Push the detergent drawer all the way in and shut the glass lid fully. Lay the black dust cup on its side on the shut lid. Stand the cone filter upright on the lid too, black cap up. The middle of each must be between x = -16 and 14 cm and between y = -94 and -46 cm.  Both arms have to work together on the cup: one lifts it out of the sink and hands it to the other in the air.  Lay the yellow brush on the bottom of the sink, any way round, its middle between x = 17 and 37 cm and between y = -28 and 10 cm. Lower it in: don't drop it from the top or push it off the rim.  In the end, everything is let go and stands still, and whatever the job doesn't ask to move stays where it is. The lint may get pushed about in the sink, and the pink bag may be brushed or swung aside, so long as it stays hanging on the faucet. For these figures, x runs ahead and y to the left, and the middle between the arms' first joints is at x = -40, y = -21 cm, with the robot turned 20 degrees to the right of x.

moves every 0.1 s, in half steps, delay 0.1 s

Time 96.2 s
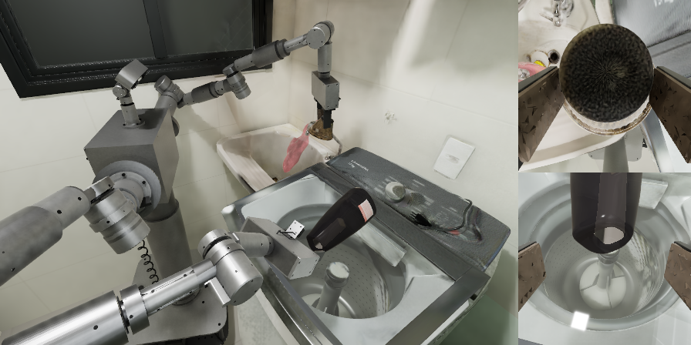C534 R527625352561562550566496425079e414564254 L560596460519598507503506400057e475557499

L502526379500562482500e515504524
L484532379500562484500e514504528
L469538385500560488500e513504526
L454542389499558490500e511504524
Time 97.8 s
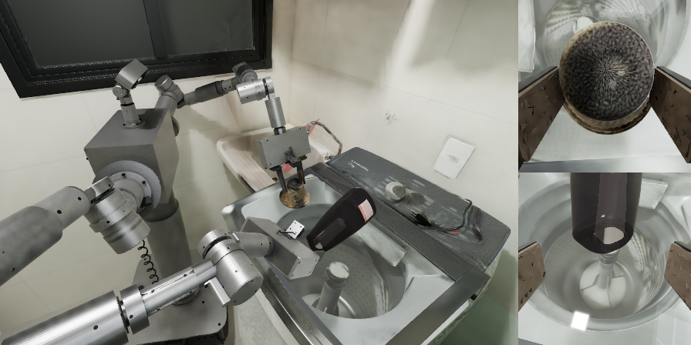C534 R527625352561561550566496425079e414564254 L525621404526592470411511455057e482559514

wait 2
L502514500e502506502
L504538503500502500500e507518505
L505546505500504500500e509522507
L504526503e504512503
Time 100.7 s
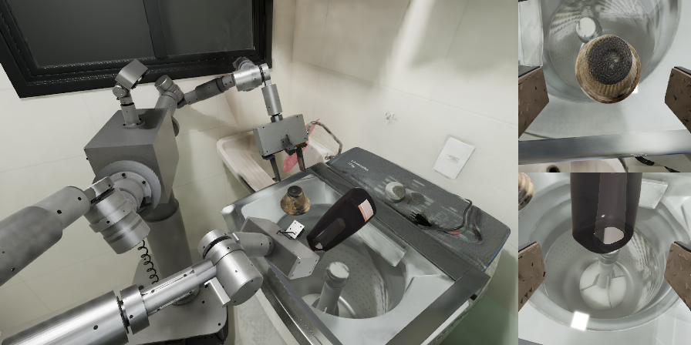C534 R527625352561562550566496425079e414564254 L523613409526591469410512458079e482555520

hold
hold
hold
hold
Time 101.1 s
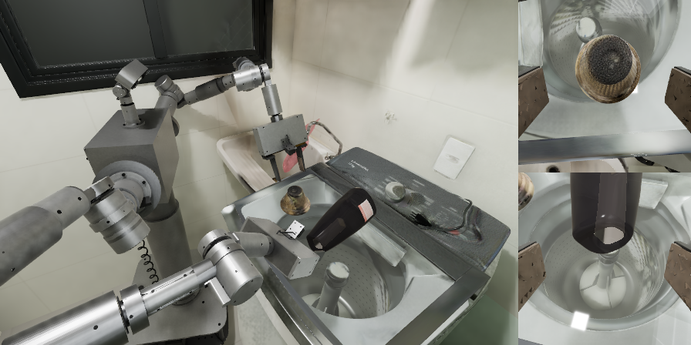C534 R527625352561562550566496425079e414564254 L523613409526591470410512458079e482555520

hold
hold
hold
hold
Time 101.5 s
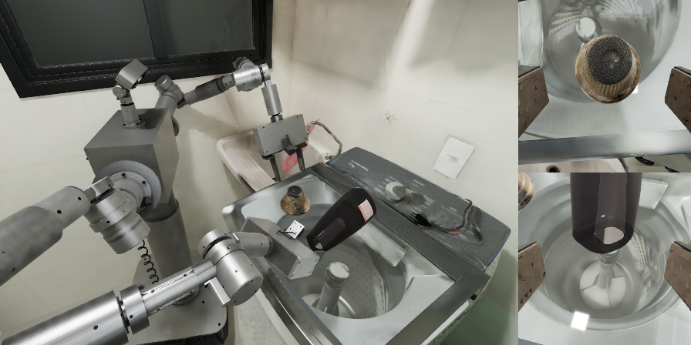C534 R527625352561562550566496425079e414564254 L523613409526591470410512458079e482555520

done
